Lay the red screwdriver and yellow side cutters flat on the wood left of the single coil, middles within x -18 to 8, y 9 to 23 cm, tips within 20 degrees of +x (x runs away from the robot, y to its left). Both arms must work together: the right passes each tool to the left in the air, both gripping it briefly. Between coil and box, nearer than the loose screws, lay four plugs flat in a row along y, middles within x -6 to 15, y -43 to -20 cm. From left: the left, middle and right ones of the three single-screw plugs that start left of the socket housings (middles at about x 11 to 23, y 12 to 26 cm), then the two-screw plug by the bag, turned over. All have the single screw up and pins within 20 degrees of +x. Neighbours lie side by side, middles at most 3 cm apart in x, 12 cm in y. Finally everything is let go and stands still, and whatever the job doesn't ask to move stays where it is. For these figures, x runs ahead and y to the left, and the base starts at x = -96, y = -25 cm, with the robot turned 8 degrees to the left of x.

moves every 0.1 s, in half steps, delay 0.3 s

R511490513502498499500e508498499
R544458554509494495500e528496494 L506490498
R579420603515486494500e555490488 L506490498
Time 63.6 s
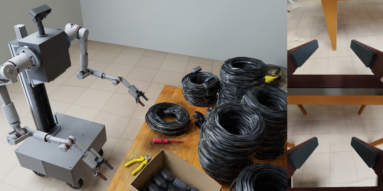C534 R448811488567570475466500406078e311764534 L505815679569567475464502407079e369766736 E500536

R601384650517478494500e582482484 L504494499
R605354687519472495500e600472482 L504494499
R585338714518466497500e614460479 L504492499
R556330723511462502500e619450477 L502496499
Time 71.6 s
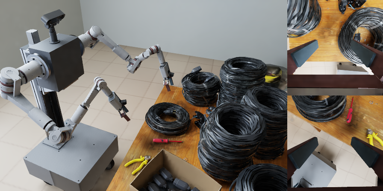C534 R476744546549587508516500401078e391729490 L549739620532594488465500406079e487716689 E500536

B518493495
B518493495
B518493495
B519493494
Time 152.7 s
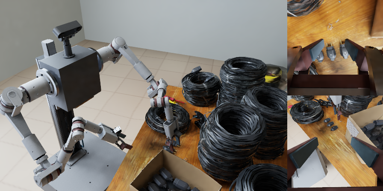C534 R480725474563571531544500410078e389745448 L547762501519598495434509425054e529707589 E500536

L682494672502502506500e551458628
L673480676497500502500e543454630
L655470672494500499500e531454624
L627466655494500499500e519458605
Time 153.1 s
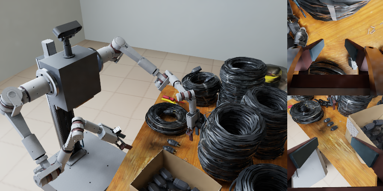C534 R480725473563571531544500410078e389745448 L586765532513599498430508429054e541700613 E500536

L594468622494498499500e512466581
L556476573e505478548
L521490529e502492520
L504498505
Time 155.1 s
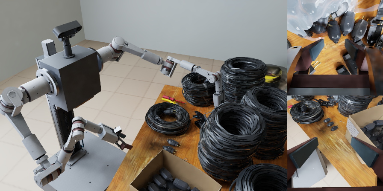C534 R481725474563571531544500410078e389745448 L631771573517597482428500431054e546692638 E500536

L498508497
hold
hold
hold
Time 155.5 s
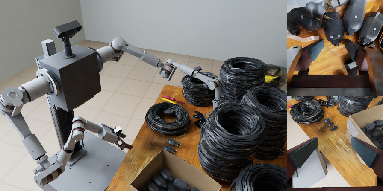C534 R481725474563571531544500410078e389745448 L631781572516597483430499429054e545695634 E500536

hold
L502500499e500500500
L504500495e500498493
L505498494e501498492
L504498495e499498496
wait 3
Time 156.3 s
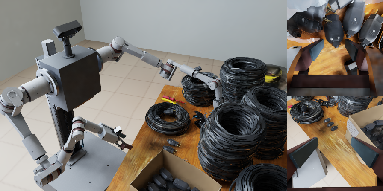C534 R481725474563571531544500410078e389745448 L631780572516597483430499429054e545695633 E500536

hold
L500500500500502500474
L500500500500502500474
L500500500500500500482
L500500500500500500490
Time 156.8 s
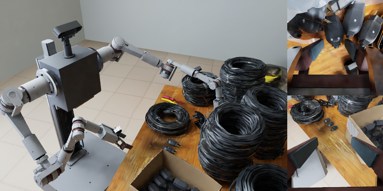C534 R481725474563571531544500410078e389745448 L632780572516597483430499429051e545694633 E500536

L500500500500500500490
L500500500500500500490
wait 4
L497500502
L494500505
L494500505
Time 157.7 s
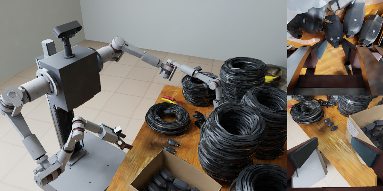C534 R481725474563571531544500410078e389745448 L632780572516597483429500429040e545694633 E500536

L495500506
L495500506
L495500506
L492500506
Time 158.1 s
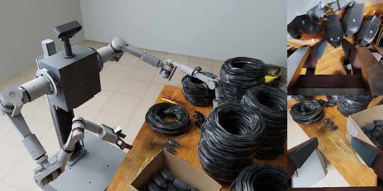C534 R481725474563571531544500410078e389745448 L631779571517597483429500430040e545695635 E500536

L492498506
L495500506
L495500506
L498500504
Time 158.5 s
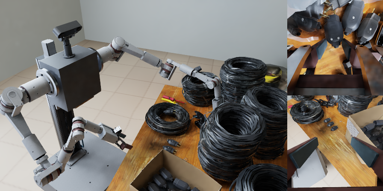C534 R481725474563571531544500410078e389745448 L629779572517597482429500430040e545696637 E500536

hold
hold
hold
hold
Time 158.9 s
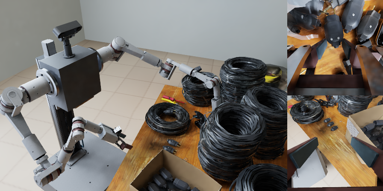C534 R481725474563571531544500410078e389745448 L629779573517597483429500430040e545696639 E500536

L500500500500500500517
L499500498500500500517
L500500500500500500513
hold
hold
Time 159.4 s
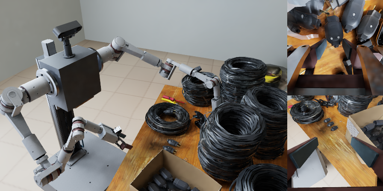C534 R481725474563571531544500410078e389745448 L629779573517597483429500430053e545696639 E500536

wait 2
L502500499
L504500495
L505500494
L505500494
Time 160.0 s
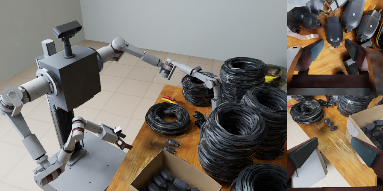C534 R481725474563571531544500410078e389745448 L629780573517597483429500429055e545696639 E500536

L505500494
L505500494
L505500494
L505500494
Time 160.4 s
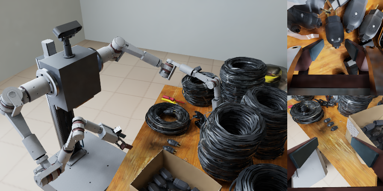C534 R481725474563571531544500410078e389745448 L630780573516597483430499429055e545696637 E500536

L502500496
hold
hold
hold
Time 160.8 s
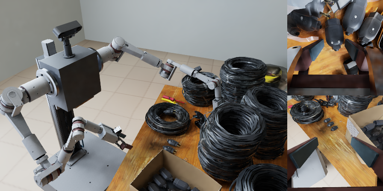C534 R481725474563571531544500410078e389745448 L630780572516597483430499429055e545695635 E500536

L500500500499502498477
L500500500499502498477
L499500498500500500485
L501500502500500500489
L502500499500500500489
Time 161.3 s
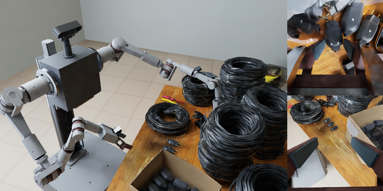C534 R481725474563571531544500410078e389745448 L630780570517597482429499430044e545695635 E500536

L501500502500500500489
hold
hold
hold
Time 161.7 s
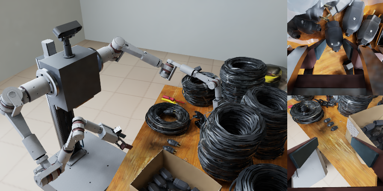C534 R481725474563571531544500410078e389745448 L631780571517597482429499430044e545695636 E500536

hold
L489490498494498505490e499502513
L462462495477496516490e497504547
L437422498463496527490e494502581
L431384503456498527490e489498597
L440372509460502519490e485496592
L459406512474504512490e489496563
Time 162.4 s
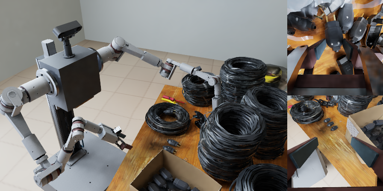C534 R480725473563571531544500410078e389745448 L622772568506594468431480430044e544695643 E500536

L485462506490502503490e494498526
L500494503
hold
hold
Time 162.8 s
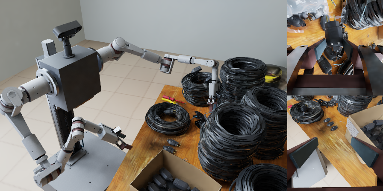C534 R480725474563571531544500410078e389745448 L614753571496586449433460437044e543695656 E500536

hold
L487506482497500502490e498508497
L454520432486502508490e490536490
L403534373473504517490e477574482
L352538333463502527490e461606476
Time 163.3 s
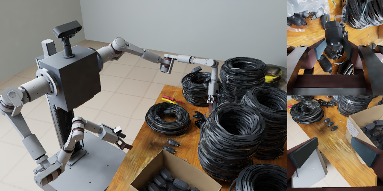C534 R480725474563571531544500410078e389745448 L613753570496586449433460437044e541698656 E500536

L312528318453500537490e439630480
L284504328447498546490e416642486
L280472356445492554490e394644493
L295440397446488559490e375638501
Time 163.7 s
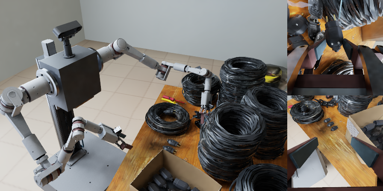C534 R481725474563571531544500410078e389745448 L585759537482566428443433453044e533716653 E500536

L325418439450486561490e365622508
L365410474456484559490e366598513
L404416500463486551490e377574517
L436434514473488537490e403550516
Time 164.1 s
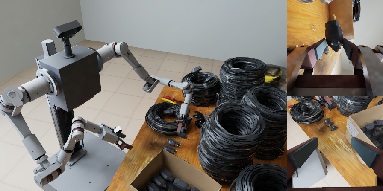C534 R480725474563571531544500410078e389745448 L543746513470522407482403483044e511742653 E500536

L468460513484492522490e438528510
L487486507494498509490e475510503
hold
hold
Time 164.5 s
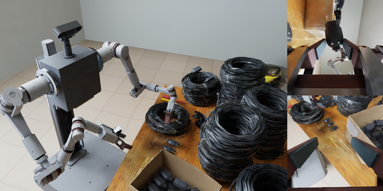C534 R480725474563571531544500410078e389745448 L528732514476494403511401503044e492755655 E500536

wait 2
R505500504503502500500e502500503
R519500516516508501500e502504513
R537498530531514502500e502510526
R553500543542518504500e504514539
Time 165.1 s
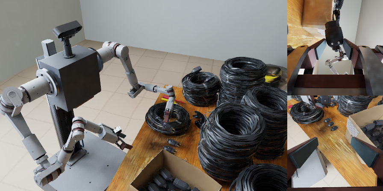C534 R481725474563571531544500410078e389745448 L528732514477494403512401503044e489756656 E500536

R566500554555524507500e505516551
R575500562564528510500e503518559
R580500563571530513500e501518566
R582504562576532517500e499518570
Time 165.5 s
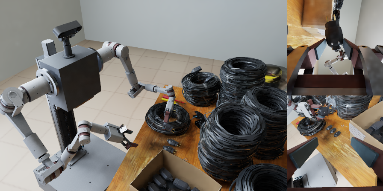C534 R490724480567563540532524408078e390747454 L528732514477494403512401503044e489756656 E500536

R582508559578532520500e498516573
R580514556578530523500e498512573
R574518550576528524500e497510571
R565522542570526526500e495508565
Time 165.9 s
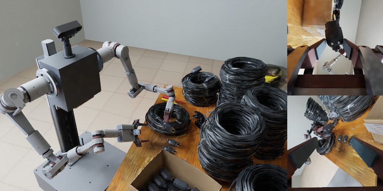C534 R510725494574542553503577436078e390751469 L528732514477494403512401503044e489756656 E500536

R556524536561524523500e495504558
R544522530550520518500e494504549
R529520523538512515500e494502536
R518512514523506508500e498500521
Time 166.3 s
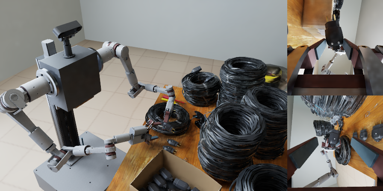C534 R525729502580526555479597485078e390753482 L528732514477494403512401503044e489756656 E500536

R508504504510504503500e499500508
hold
hold
hold
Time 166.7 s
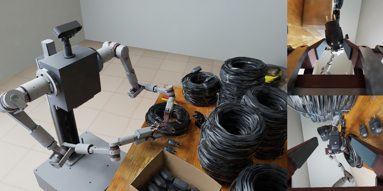C534 R529732506581521554472596505078e389753488 L528732514477494403512401503044e489756656 E500536

hold
R518506512e512492503
R553518533502500503500e533480511
R558520539504500505500e538476515
R529506523e520486508
R505500506
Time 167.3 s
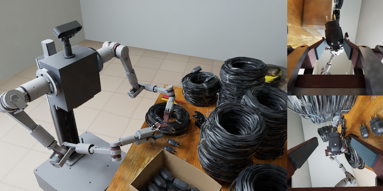C534 R534734508582521554471595507078e390752489 L528732514477494403512401503044e489756656 E500536

R500500500
hold
hold
R500498500500500500460
